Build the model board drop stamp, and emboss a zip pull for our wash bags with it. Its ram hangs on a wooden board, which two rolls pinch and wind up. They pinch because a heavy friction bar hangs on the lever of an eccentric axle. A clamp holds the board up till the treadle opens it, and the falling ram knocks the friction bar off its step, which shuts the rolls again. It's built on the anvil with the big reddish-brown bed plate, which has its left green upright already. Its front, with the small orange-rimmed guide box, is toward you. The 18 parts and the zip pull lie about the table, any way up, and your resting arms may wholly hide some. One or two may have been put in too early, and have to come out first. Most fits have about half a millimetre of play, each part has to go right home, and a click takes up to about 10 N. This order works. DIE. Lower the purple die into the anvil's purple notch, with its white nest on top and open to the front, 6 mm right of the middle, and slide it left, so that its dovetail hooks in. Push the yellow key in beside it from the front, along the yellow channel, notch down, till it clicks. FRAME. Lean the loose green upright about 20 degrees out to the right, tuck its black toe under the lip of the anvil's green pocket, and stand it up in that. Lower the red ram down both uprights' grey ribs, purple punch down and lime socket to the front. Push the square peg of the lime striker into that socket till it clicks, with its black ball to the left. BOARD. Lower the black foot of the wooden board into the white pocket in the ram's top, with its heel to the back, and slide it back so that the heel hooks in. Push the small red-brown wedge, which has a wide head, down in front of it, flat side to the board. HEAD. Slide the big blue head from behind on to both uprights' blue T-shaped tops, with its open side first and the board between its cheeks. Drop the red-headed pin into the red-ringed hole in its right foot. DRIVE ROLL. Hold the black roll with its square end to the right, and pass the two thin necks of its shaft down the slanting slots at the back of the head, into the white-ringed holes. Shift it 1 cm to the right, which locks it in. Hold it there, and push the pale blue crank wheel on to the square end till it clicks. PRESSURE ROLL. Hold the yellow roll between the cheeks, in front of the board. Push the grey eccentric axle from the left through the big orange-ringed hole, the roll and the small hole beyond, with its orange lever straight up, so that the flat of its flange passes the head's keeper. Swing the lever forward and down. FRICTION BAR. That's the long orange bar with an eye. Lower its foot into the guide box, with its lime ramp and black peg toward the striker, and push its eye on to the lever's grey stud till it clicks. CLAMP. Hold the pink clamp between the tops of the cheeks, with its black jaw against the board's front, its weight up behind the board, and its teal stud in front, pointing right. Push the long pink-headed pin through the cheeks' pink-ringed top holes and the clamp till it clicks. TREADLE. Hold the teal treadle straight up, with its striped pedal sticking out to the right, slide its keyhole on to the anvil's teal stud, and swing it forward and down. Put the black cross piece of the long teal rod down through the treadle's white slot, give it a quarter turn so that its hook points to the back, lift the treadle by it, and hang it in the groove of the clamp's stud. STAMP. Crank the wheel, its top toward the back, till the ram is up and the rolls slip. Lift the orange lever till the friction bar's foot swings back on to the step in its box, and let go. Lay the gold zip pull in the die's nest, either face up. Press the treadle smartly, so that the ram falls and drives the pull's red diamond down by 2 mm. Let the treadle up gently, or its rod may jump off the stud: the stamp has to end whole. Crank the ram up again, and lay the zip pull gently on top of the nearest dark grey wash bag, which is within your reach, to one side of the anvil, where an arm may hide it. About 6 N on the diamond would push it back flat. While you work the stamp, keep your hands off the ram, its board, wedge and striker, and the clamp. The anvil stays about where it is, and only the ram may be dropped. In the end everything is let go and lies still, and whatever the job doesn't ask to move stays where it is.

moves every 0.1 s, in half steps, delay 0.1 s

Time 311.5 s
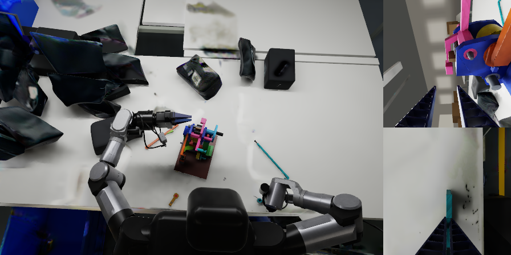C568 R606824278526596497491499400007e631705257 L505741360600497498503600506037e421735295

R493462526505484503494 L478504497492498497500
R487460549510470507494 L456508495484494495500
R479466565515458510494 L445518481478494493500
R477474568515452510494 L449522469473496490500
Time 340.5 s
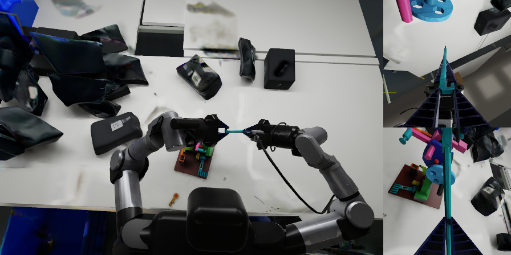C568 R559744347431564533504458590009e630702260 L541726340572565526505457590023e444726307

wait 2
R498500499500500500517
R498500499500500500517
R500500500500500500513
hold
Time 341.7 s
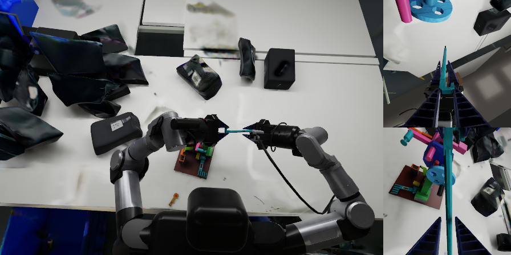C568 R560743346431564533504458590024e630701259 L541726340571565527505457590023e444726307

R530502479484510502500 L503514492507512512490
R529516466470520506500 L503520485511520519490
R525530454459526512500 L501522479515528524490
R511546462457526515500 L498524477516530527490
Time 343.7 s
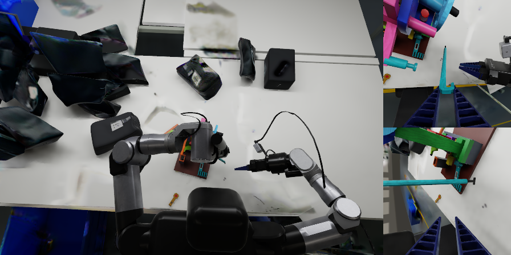C568 R555787313415552506552584515024e630717258 L530746318528595514595471509023e451702309

R446546498452522514500 L471516479509530520490
R446544498452522514500 L466516483509528520490
R446546498454522513500 L463518488509530520490e488464492
R454538497462518511500 L461512494506524520490e488454490
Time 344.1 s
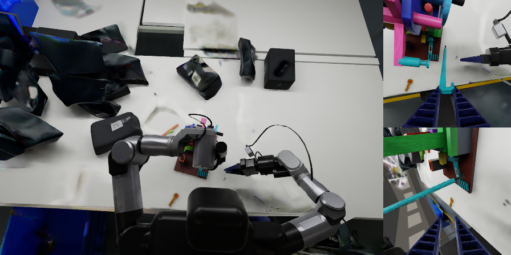C568 R544795313410544504542588477024e626728263 L523750314517598515598485487023e451697308

R463530498470514509500 L458504502506516520490
R479518499481508504500 L468502501503510514490
R491512496489504502500 L477502502502504511490
R498506499 L489500502501500506490e498470492
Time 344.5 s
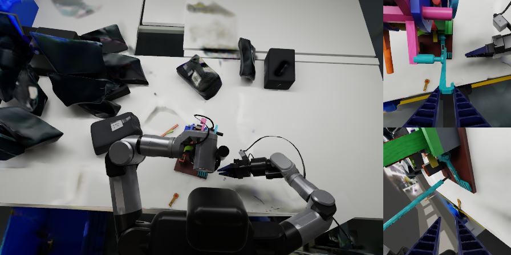C568 R537800313408540504534584457024e622734265 L516751314506598516597498476023e450692307

Le497474491
R499502497 L498498506
R499502497
R499502497
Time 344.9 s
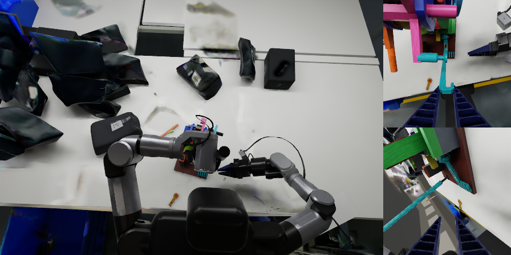C568 R537800313408539504534583456024e622735265 L515751314505599516597500476023e450689306

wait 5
L499506502
L499510502499498497490
L497514501
L497514501e492486495
L500512500e494482494
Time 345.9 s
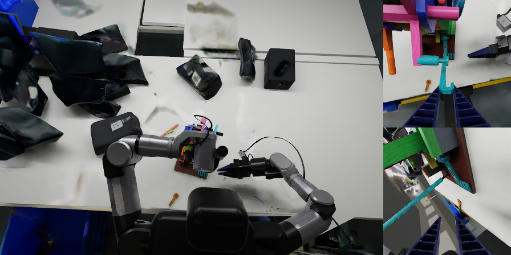C568 R537801313408539504534583456024e622735265 L515753315506598516597498477023e449689306

L500508500
L501508498
L500500500
hold
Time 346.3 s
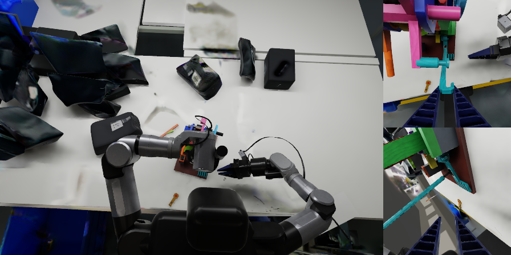C568 R537801313408539504534583456024e622735265 L515754315506598517597498477023e448687305

hold
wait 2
L499494494
L497488491
L497490493
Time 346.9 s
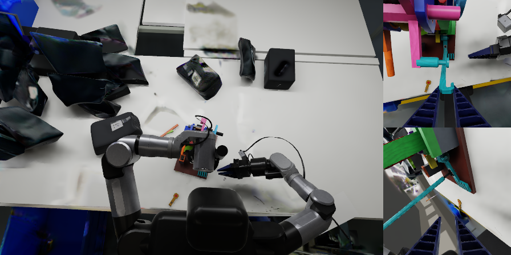C568 R537801313408539504534583456024e622735265 L515754315506599516597498477023e448687305

L499494497
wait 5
L500500500
L500502500501498498490
L502506501
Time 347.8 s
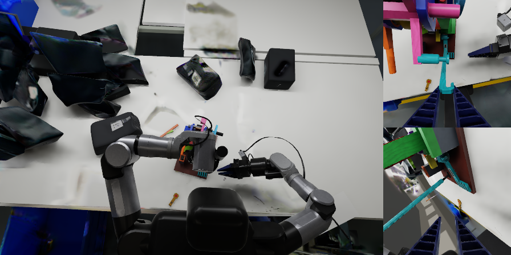C568 R537801313408539504534583456024e622735265 L515753314506598516597498477023e448686305

L503510502
L501512503
L500514500
L500512500
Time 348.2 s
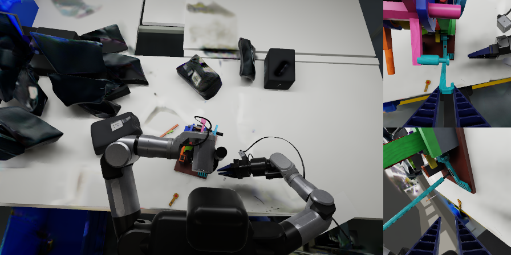C568 R537801313408539504534583456024e622735265 L515754314506598517597498477023e448687305

L502512501
L501514503
L501514503e501496498
L502514501e501496498
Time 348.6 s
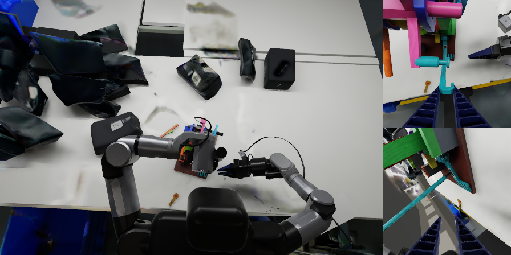C568 R537801313408539504534583456024e622735265 L515756315506598517597498477023e448688306

L500510500
L500506500
L501504503
hold
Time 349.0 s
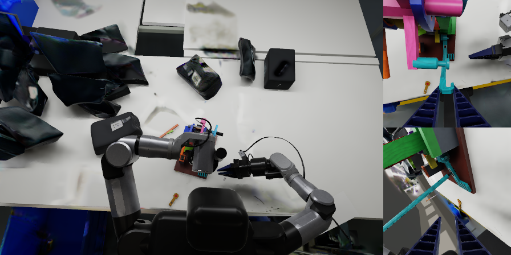C568 R537801313408539504534583456024e622735265 L515757315506598517597498477023e448687305

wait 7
L500502500
hold
hold
hold
hold
L500500500499486497490
L499500502498470496490
L499500502499464494490
L499500502499464494490
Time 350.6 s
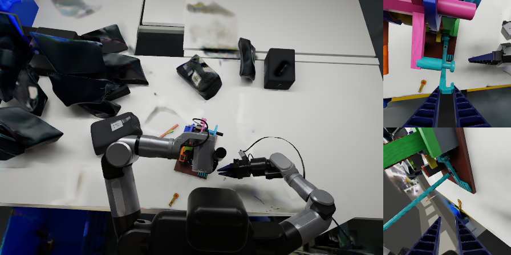C568 R537801313408539504534583456024e622735265 L515758315506598517600495492023e448687305

L499498502499466494490
L499498502497466493490
L499498502497466493490
L497498501496464495490
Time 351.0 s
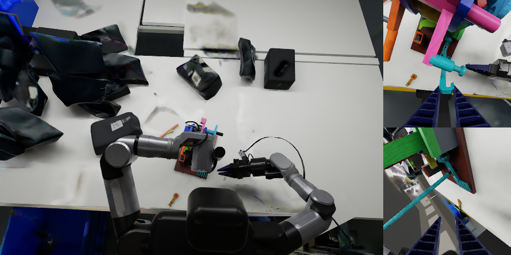C568 R537801313408539504534583456024e622735265 L515758316506598517598491518023e447687305

L497498501496464495490
L498496503499464494490
L498496503499464494490e494508501
L499498502499466494490e495510504
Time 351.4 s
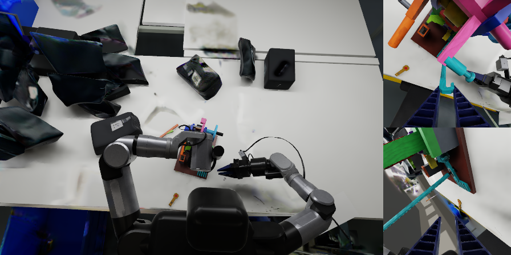C568 R537801313408539504534583456024e622735265 L515758316505598517589488544023e446686305

L500500500497466493490
L500498500497466493490
L499498502497466493490
L499498502497466493490
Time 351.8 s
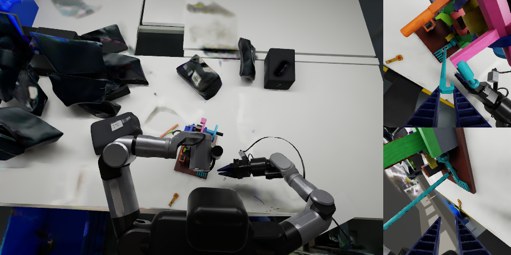C568 R537801313408539504534583456024e622735265 L515758316506598517574485565023e445687305

L499500502499464494490
L500498500499464494490
L499498502499466494490
L498498503497466493490
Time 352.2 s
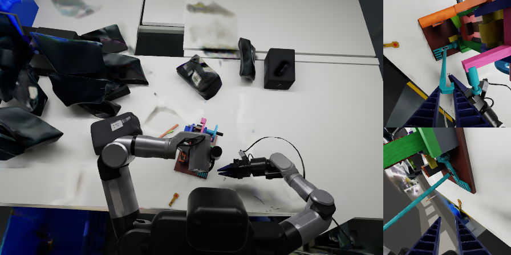C568 R537801313408539504534583456024e622735265 L515758316506598516554483583023e445687305

L497498501497464493490
L497498501499464494490
L498490499499482497490e502504501
L498480499e502504501
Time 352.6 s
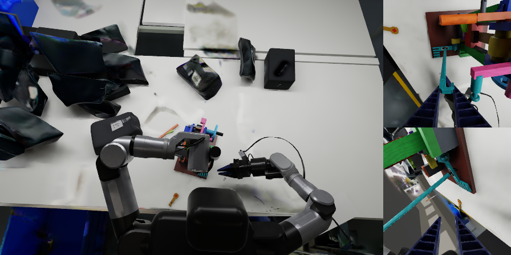C568 R537801313408539504534583456024e622735265 L515758316506599516531483593023e444686304

L501476498
L501478498
L501476503
L503474507
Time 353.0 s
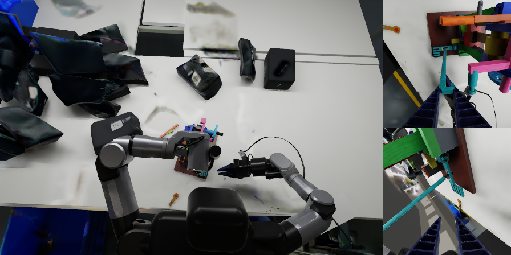C568 R537801313408539504534583456024e622735265 L515754316506599516531483594023e444686304

L502472508
L502472508
L502482504
L501492503
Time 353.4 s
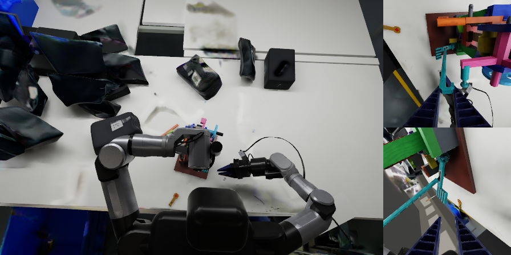C568 R537801313408539504534583456024e622735265 L515750317506599516531483594023e444684304

hold
hold
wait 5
L501498506497500501490
L505496510494500501490
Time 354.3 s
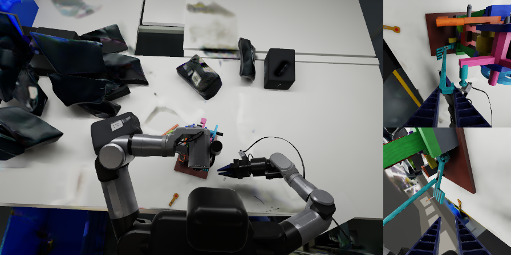C568 R537801313408539504534583456025e622735265 L515749318506599516531483594023e444684304

L500500500500500500490
L500500500500500500490
hold
hold
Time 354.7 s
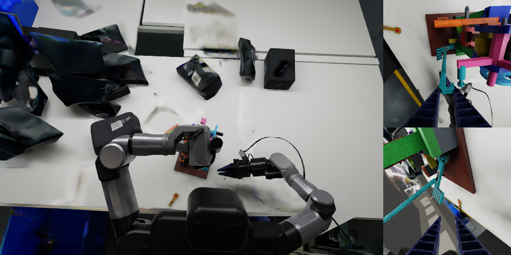C568 R537801313408539504534583456025e622735265 L515749319505599515531484594023e445684304

hold
hold
L504502501497500501490
L508506503495498504490
L507504507495498504490
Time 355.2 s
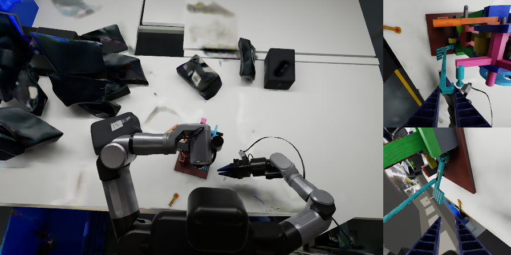C568 R537801313408539504534583456025e622735265 L516749319505599514531486594023e446684304

L504502512493500503490
L502502511
L502502511496498502490
L502502511493500503490
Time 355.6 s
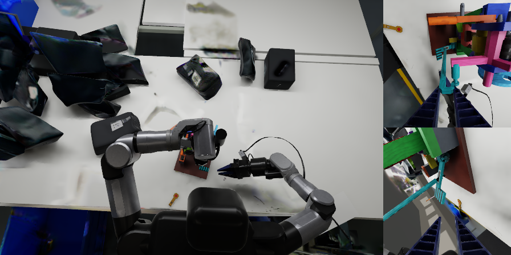C568 R537801313408539504534583456025e622735265 L517749321503599510531489594023e449685305

L501502510
L502502511496498502490
L501502513496498502490
L501502510496500502490
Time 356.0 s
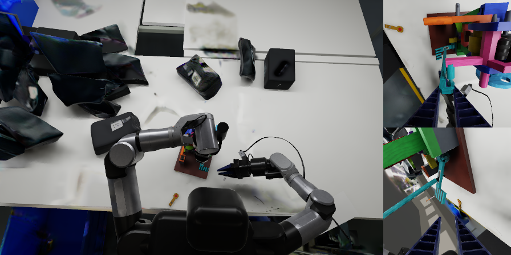C568 R537801313408539504534583456025e622735265 L518749323502600507531493595023e451686305

L499506504
L501512503497500501490
L499516502
L499518502e501496498
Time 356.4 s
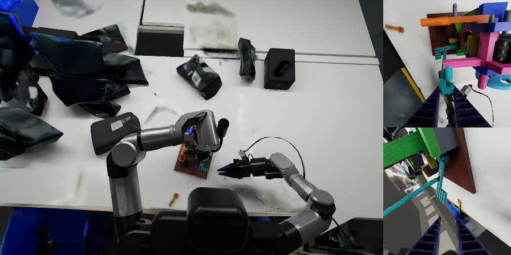C568 R537801313408539504534583456025e622735265 L518749324501600505532495595023e453686305

L500516500e501494498
L500514500499500502490
L500510500
L500506500
